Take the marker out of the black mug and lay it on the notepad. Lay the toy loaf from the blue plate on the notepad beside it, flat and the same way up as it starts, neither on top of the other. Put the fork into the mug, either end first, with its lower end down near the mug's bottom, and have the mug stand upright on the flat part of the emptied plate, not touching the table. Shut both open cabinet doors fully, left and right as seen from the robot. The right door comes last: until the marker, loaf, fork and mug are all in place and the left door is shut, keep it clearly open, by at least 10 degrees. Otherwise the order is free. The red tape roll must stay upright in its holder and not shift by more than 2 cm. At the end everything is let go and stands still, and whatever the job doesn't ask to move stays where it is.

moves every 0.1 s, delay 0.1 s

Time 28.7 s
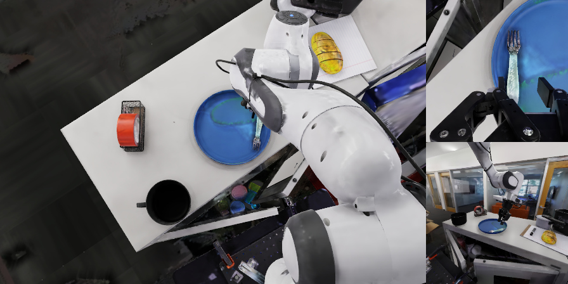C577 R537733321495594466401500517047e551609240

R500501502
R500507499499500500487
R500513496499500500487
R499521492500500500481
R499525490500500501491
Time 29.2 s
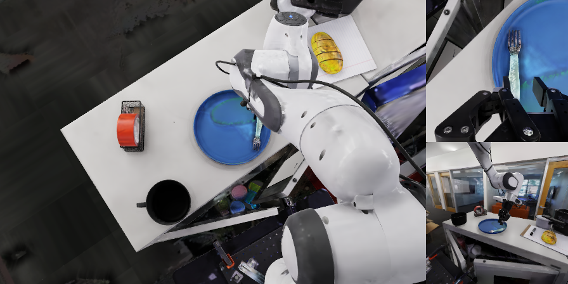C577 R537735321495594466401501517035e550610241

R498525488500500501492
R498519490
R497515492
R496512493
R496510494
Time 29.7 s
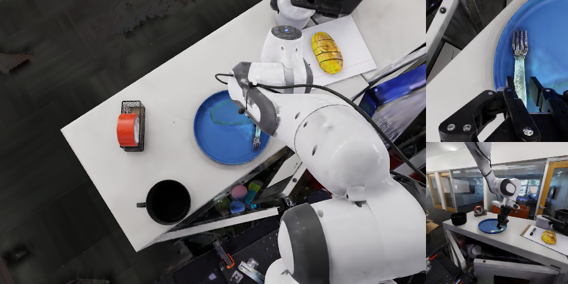C577 R538743318496594466401502517026e550611243

R495510494
R495507496
R495507496
R495507496
R495507496
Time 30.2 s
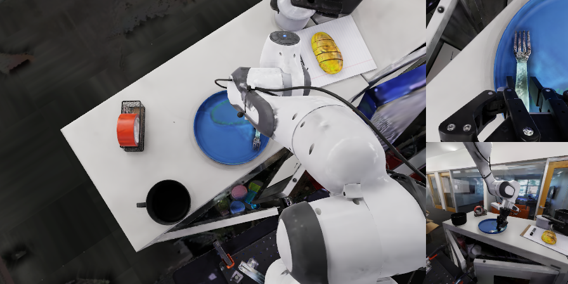C577 R538746317497594466401502516026e549611243

R495506496
R495504497
R494502498
R494502497
R494502497
R495502497
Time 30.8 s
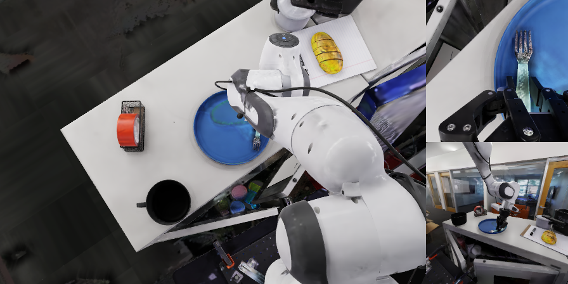C577 R538747317497594466401502517026e549612244

R496501497
R497501497
R498501497
R499501497
R500501497
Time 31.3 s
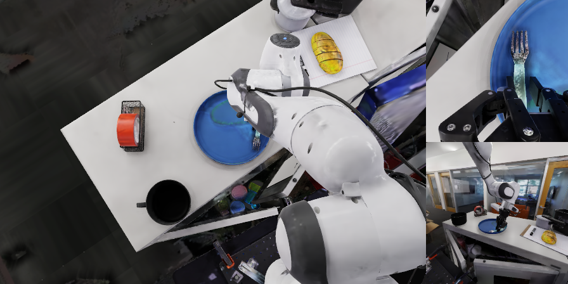C577 R536747316495594466401500517026e549612244

R500501497
R501501498
R501501498
R501501498
R501501498
R501501498
R501501498
R501501498
R501501498500500500474
R501501498499500500474
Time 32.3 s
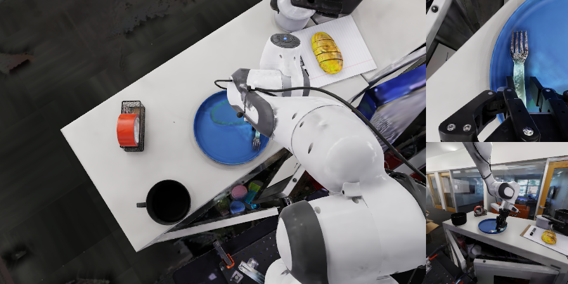C577 R536748316494594466401500517025e549611244

R501501498499500500477
R501500499500500500483
R501500499500500500483
R501500499500500499483
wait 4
R501492499
R501483500
R493464494502502499490
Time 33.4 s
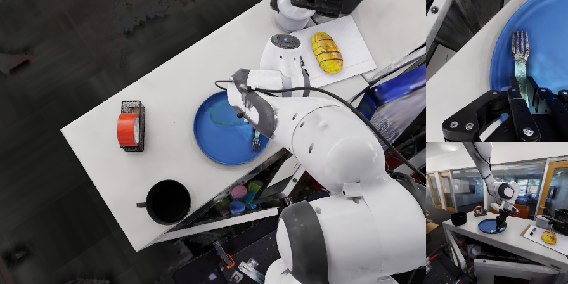C577 R536748316494594466401500517017e549611242

R486446489504503498490
R470434476509507495490
R457429463513510493490
R447434450516512490490
R443442445519514490490
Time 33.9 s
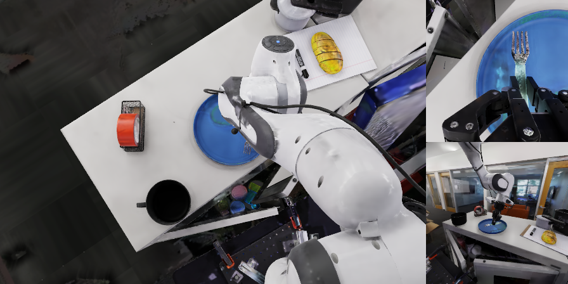C577 R527734309495596472402501522017e551604229

R443450443522515490490
R444455444523516490490
R445458446523516490490
R444458449524516491490
R443458451524517492490
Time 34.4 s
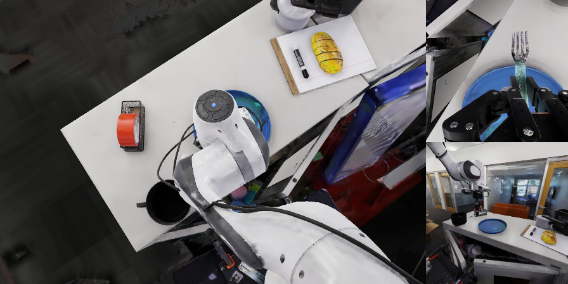C577 R503721287506600494408507538017e555598201

R442457453524517492490
R442459455523516493490
R443461455522516492490
R449468462519515493490
R452472469516513494490
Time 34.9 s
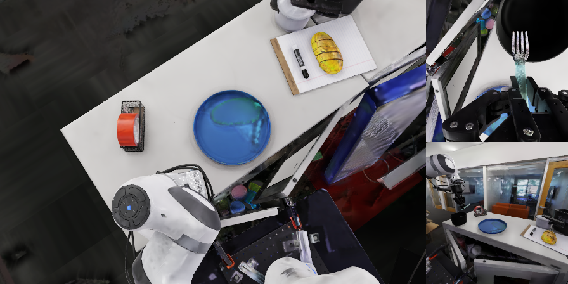C577 R481712265517597519417504555017e556599186

R464481484511510496490
R473489494507508498490
R482491503504506499490
R486489507502504499490
R488486508502503500490
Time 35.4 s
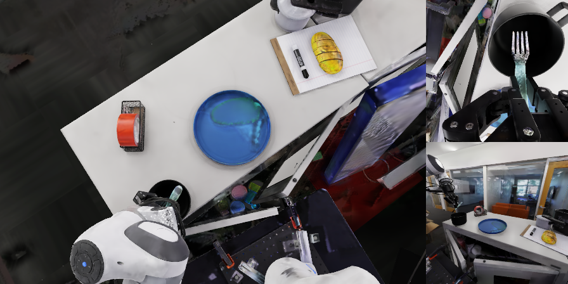C577 R473712257523593528422501562017e553599186

R488483508502503500490
R488482508502503500490
R489482508502502500490
R489484507
R491488505
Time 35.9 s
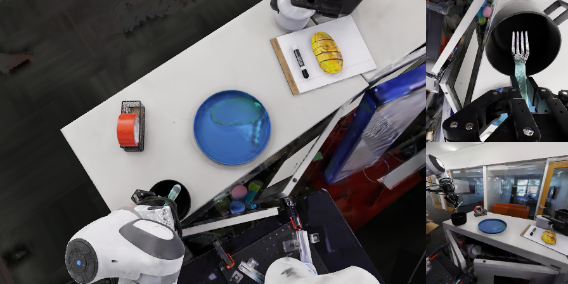C577 R472710258524593528422501563017e552599187

R495493503
R498498502
hold
hold
hold
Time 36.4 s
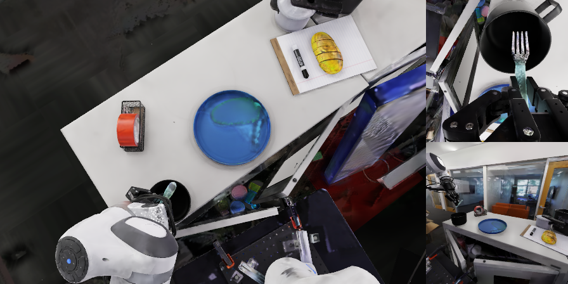C577 R470708259524593528423501564017e551599189

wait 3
R500507499
R500514499
R500529499
R500542499
R498544498
R498545497
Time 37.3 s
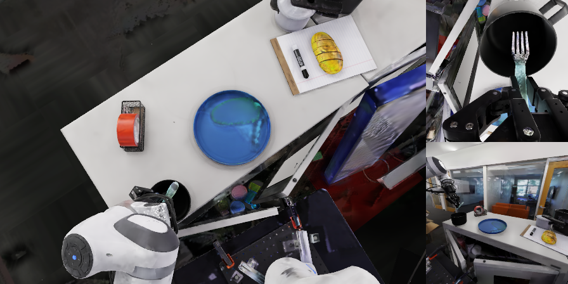C577 R471714260526592528423502564017e549599192

R497542498
R497537499
R497530499
R496526499
R496522498
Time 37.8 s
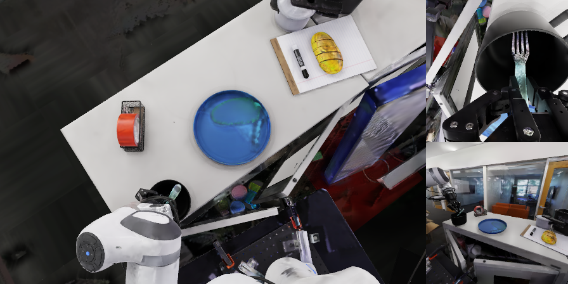C577 R471727259526592528423502564017e544599200

R497519498
R497517498
R498515498
R498514498
R498514497
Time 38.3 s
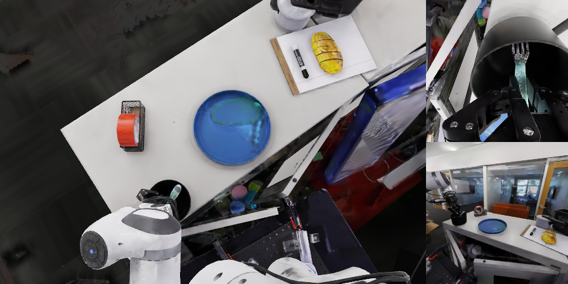C577 R470732260526592528423502564017e542600204

R498512497
R498510497
R498508497
R498507498500500503519
R498506498500500503519
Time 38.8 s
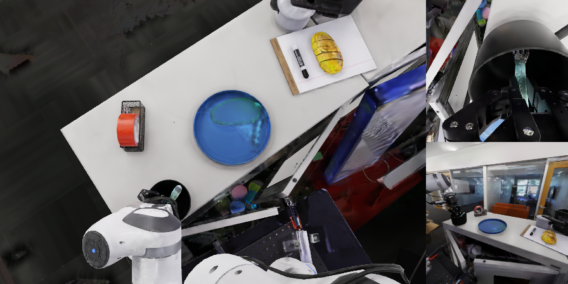C577 R470734260526592528423502564017e540600206

R498505498500500503519
R498505497500499502511
R498504497
R499504497
R500503498
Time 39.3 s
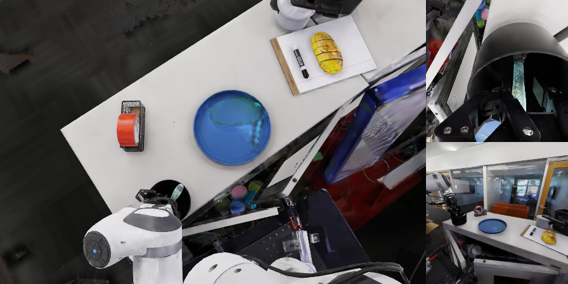C577 R470735259525593528423501564036e540600206

hold
hold
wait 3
R498490498
R496481495
R490466493499501502500
